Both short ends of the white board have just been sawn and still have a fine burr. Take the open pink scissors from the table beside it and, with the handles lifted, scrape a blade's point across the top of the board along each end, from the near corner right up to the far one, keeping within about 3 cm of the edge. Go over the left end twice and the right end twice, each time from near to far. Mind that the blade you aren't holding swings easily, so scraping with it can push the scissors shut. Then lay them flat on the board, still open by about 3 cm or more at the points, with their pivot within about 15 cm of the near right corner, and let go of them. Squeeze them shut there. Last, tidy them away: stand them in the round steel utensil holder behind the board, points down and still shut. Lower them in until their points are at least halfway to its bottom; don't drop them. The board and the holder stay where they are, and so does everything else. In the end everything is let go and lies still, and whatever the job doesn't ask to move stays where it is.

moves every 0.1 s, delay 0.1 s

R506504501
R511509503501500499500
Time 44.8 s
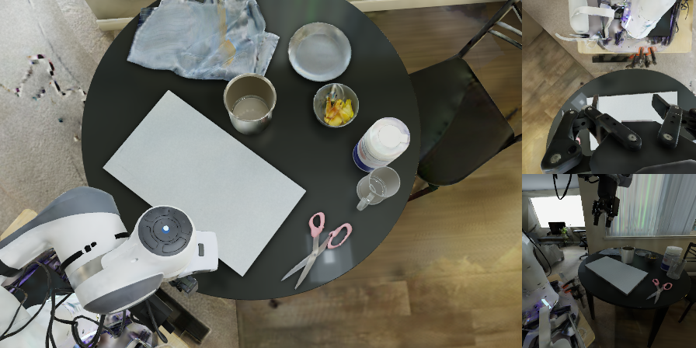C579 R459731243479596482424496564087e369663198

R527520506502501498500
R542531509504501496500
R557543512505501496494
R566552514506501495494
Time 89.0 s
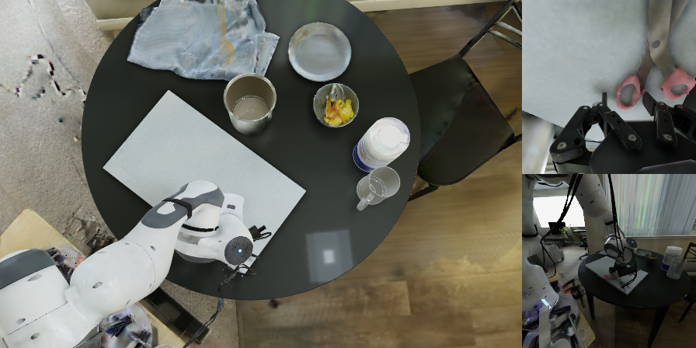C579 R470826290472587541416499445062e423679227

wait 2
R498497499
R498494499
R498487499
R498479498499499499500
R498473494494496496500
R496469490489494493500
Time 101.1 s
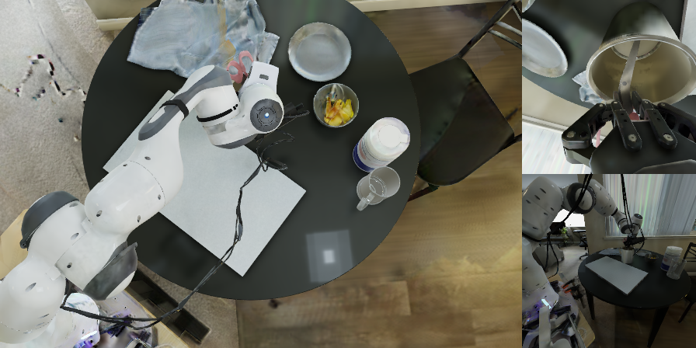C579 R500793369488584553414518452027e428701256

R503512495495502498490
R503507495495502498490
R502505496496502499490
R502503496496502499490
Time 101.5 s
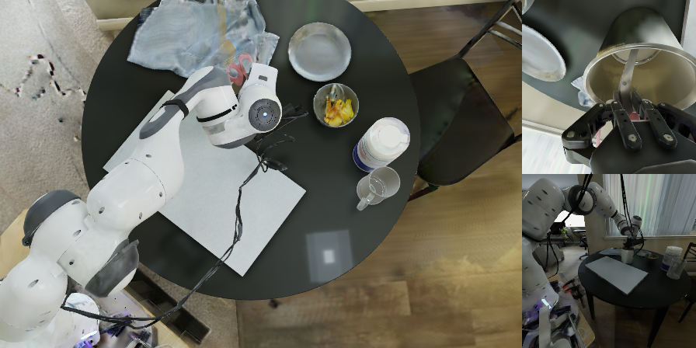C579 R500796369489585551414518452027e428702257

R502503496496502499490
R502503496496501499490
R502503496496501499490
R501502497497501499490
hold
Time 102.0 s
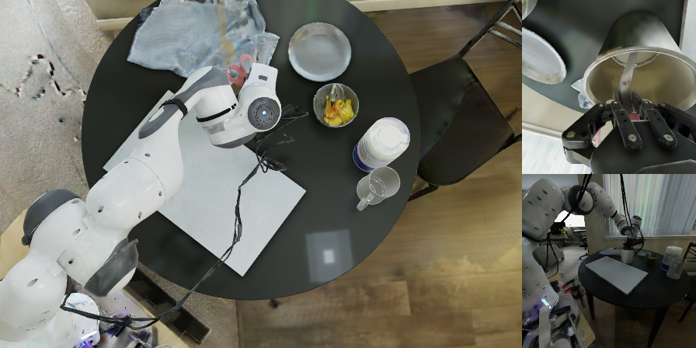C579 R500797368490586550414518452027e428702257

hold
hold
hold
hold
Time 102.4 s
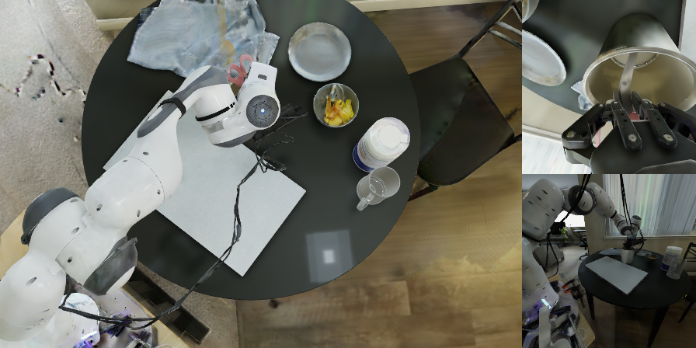C579 R501797368491587549414518452027e427702258

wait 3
R499499500500500500521
R499499500500500500521
R499499500500500500521
R499500500500500500514
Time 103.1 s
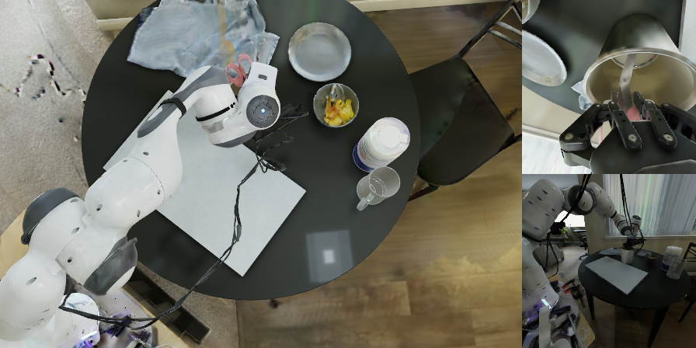C579 R501797368491587549414518452039e427702258

R499500499
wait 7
R499498498
R499495496
R500487491
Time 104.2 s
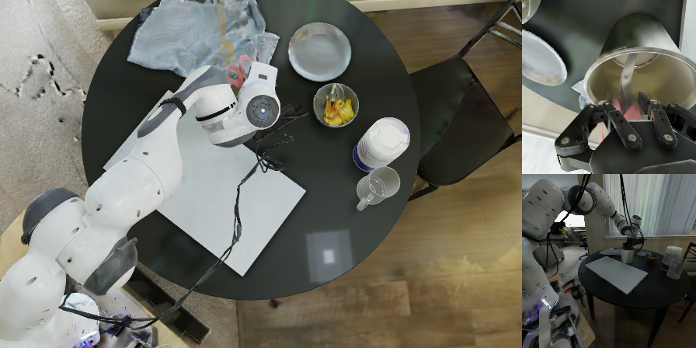C579 R501797368491587549414518452048e427702257

R501480487
R503472479501500502510
R504466472502500503510
R506461465505500505522
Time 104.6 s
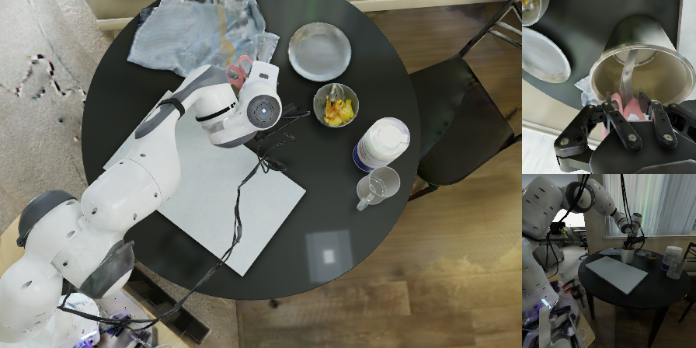C579 R502791366492587549414518453054e427699255

R505458463507499507514
R503459465509498507523
R502463468510498506514
R499472476509498505515
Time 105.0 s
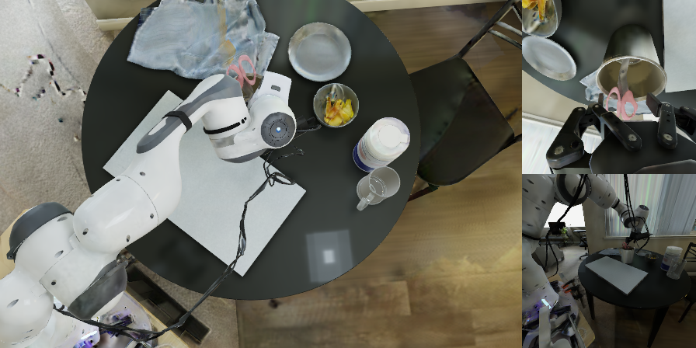C579 R506779356488584553412516455076e426693248

R496480483507497504508
R494489492505497502500
R494495498504498501500
R494498501504498501500
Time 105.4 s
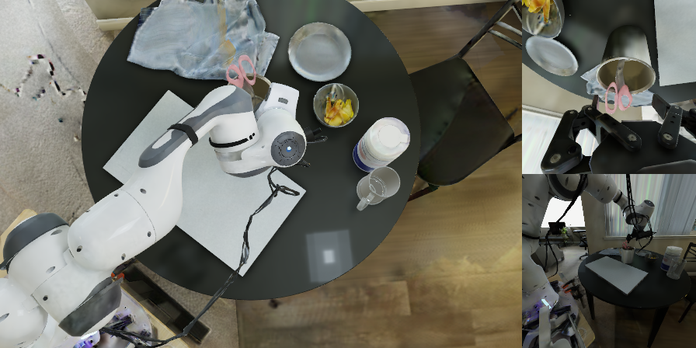C579 R508773350485581557412515455087e426689244

R494498501503498501500
R496498501503498500500
R497497500503498500500
R498497500503499500500
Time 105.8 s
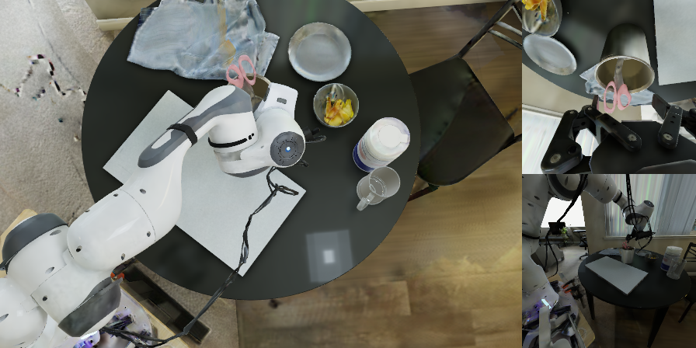C579 R506774351484580557412515455087e426689243

R499498499
hold
hold
hold
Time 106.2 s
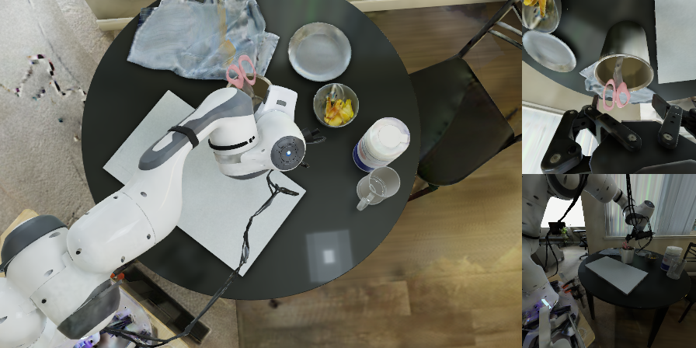C579 R506773350483579559412516454087e426688243

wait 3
R502500501
R502500501
hold
hold
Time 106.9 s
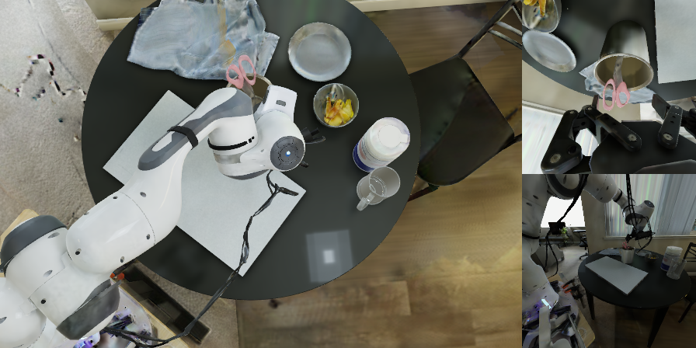C579 R506773351484579559412516454087e426688242

hold
hold
hold
hold
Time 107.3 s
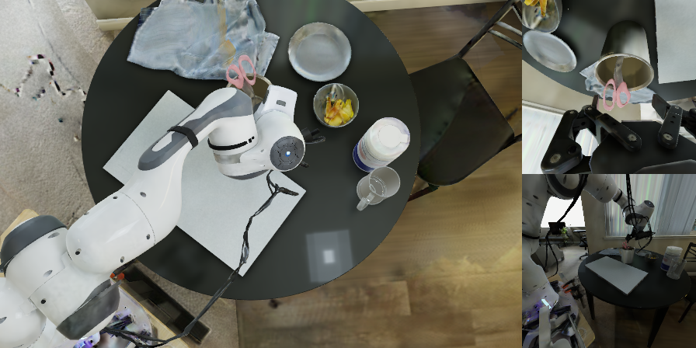C579 R506773351484579559412516455087e426688242

hold
hold
hold
hold
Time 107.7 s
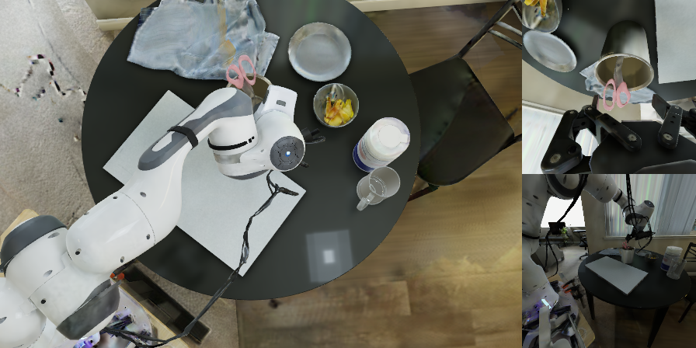C579 R506773351484579559412516455087e426688242

done
